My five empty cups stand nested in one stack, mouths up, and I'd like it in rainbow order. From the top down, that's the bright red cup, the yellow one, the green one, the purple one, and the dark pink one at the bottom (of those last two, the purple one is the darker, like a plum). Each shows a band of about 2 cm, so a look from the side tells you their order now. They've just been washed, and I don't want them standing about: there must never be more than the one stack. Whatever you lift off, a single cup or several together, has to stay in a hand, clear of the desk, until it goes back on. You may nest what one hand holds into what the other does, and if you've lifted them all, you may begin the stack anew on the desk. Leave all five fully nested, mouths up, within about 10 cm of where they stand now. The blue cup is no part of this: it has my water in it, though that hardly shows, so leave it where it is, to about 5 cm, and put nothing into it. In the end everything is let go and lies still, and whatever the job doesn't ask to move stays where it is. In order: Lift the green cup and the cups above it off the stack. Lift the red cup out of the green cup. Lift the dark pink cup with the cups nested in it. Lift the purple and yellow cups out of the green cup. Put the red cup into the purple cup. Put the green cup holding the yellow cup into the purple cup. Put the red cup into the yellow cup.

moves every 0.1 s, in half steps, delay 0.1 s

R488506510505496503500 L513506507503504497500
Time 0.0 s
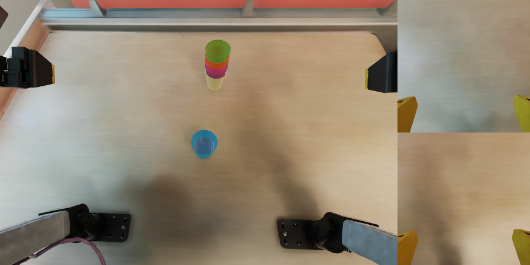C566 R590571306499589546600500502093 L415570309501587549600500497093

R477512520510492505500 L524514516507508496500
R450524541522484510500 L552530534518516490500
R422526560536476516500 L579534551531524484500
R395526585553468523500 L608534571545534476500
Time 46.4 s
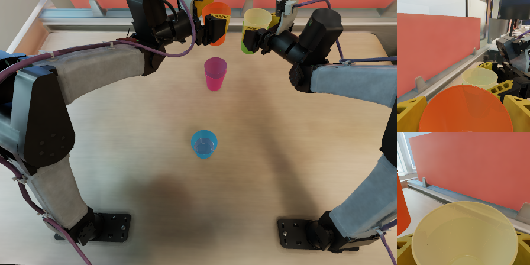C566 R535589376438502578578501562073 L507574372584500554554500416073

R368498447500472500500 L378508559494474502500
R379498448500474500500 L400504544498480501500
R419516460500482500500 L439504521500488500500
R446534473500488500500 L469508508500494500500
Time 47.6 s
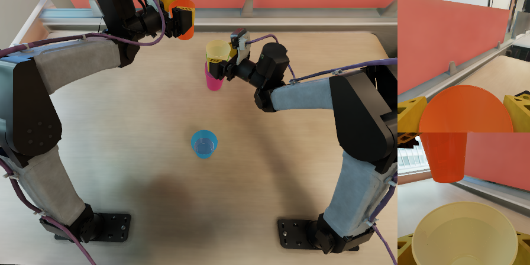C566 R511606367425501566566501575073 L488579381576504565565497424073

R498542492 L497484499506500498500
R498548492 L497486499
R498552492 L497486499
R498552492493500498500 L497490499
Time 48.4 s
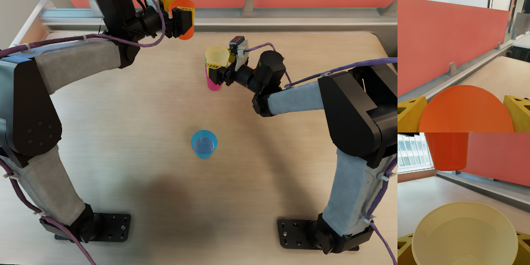C566 R511611366425502566566501575073 L488578381576502565565498424073

L497494499
L498496501
hold
hold
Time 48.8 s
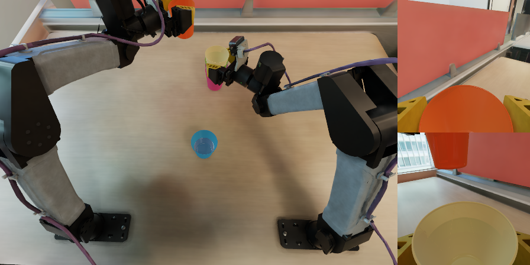C566 R511611366425502566566501575073 L488577381576502565565499424073

hold
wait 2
R502500499500500500520
R502500499500500500520
R517490493498500501512 L500500500
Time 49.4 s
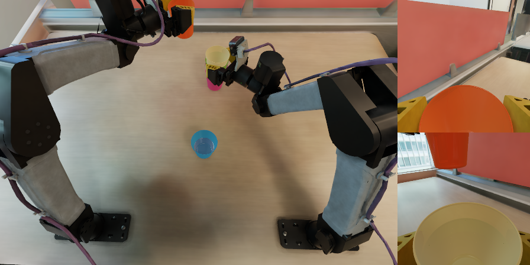C566 R511611366425501566566501575092 L488577381576502565565499424073

R531484486
R553470469 L524500488500504500500
R566442456 L548500479500510500500
R580420446509500503500 L589500456500518500500
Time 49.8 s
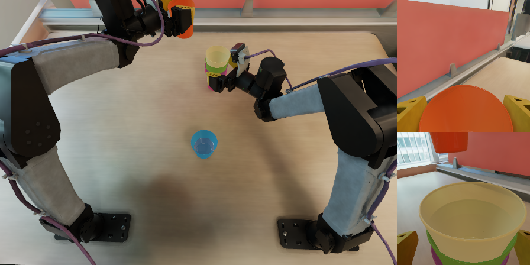C566 R514616362425507566566504575092 L488577381576502565565499424073

R578414442514498504500 L622498435500526500500
R570434436512496505500 L638500424500528500500
R562452437509496503500 L629500422500526500500
R546460446509494503500 L589518443500518500500
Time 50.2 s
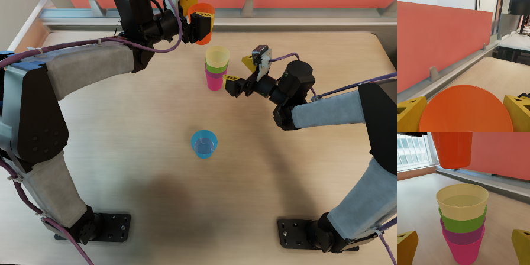C566 R528610352426505567568504574092 L508577370584502553553499416073

R533456458509494503500 L557536461500512500500
R518454476511494503500 L529570480500506500500
R510456486511496503500 L518598490
R508460491509498503500 L515614495
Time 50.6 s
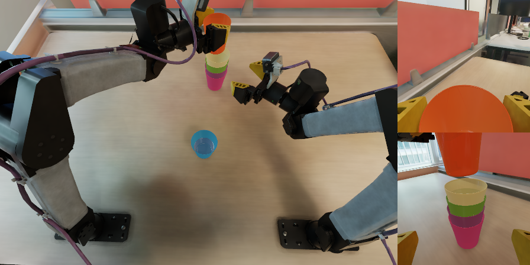C566 R531609347425504566566503575092 L513581365587500550550500413073

R508464493507498502500 L517628501
R508466493507498502500 L517620501495504504500
R509464495507498502500 L517602501495504504500
R507470496 L516570497
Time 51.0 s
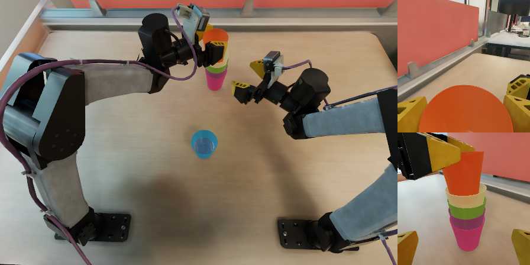C566 R531607347425502566566502575092 L513592366587500550550500413073

R503484497 L514554498
L514554498495502504500
R500506500 L514560498493502504500
R500506500 L514562498491502505500
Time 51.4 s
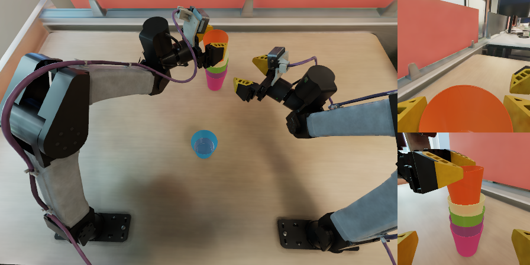C566 R532604347424500565565500576092 L513592366587498550550501413073

R503506501 L514560498491502505500
R503506501 L511542496493502504500
R501506502 L508516498
R500506500
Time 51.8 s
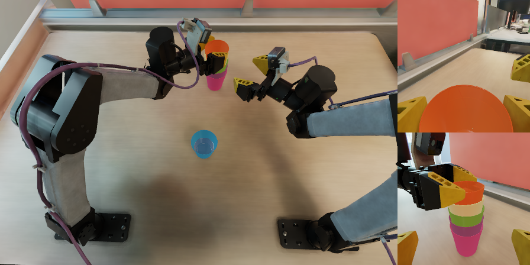C566 R532604347424500565565500576092 L514599365587502549549499413073

R500506500
R500504500
R500504500
R500504500
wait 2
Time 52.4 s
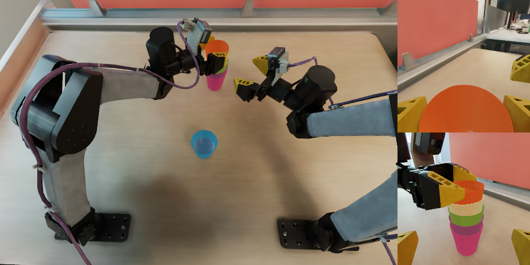C566 R532604347424501565565501576092 L514599365587502549549499413073

hold
L500498500500500500521
L498498501500500500521
L482488495500500500513
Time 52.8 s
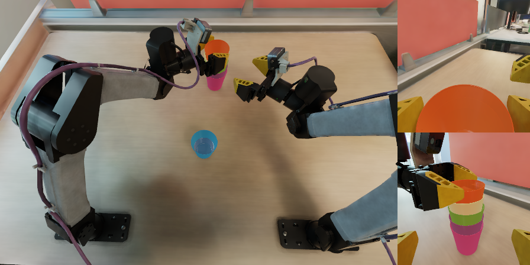C566 R532604347424501565565501576092 L515599365587502549549499413092

L466480492
L442468480
L422446466
L403426459507500496500
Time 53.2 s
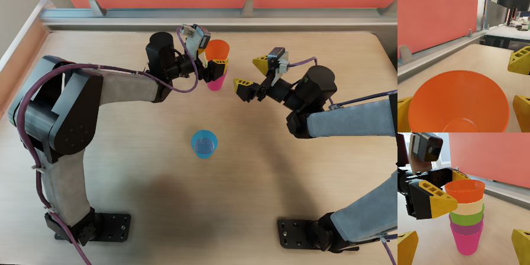C566 R532604347424501565565501576092 L511603362587506548549496413092

L398418454511500495500
L409436449511502495500
L420452445509504495500
L439460452510506497500
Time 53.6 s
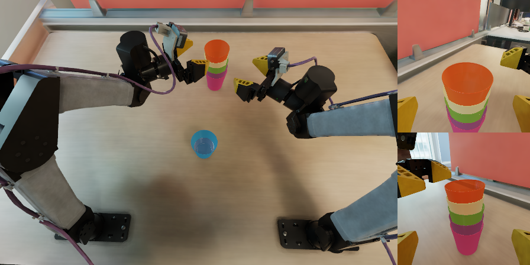C566 R532604347424501565565501576092 L496598356586506550551495414092

L452458460511506496500
L469452474513504496500
L479454481513504496500
L486458488513502496500
